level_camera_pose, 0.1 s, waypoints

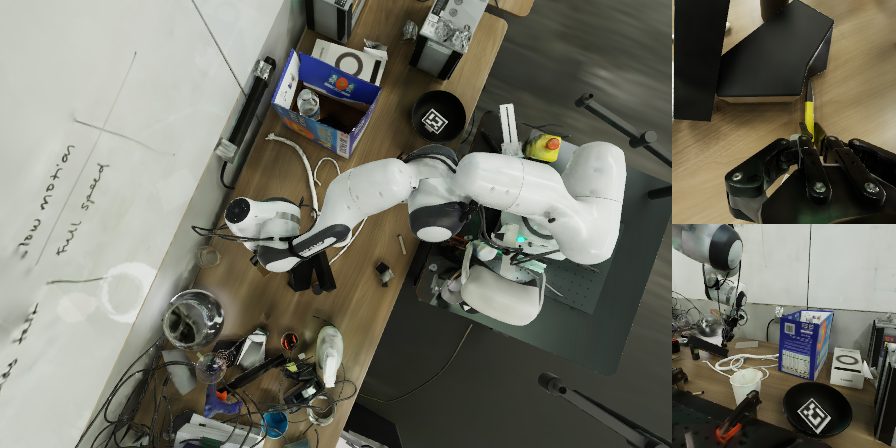R -185 1379 1, 16 93 -33, -77 -10 -63, 12. Camera 1407, 0 100 8, 100 0 0
R454845250516593467423490437012

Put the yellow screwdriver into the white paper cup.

R448836250508595470418489444000
